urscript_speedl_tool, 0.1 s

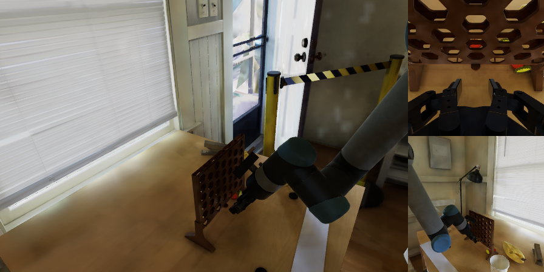R 71 557 586, -44 84 32, 58 0 81, 40. Camera 633, -3 47 88, 100 6 0

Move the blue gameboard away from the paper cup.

speedl(in_tool([0.001, -0.003, -0.059, 0.00, 0.00, 0.00]), a=5)
rq_move(134)
